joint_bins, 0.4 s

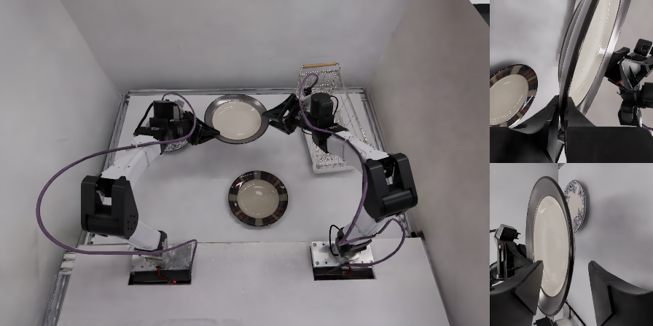R joints 15 95 61 12 -30 60, 421 -71 241, 64 70 -33, 3 -45 -89, 52. L joints -10 87 62 -15 38 -63, 367 120 235, 50 -70 -51, 31 -40 86, 7. Camera -164 30 976, 48 -1 -87, -2 -100 0

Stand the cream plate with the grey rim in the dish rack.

132 135 131 133 132 129 152 128 128 128 128 128 128 0
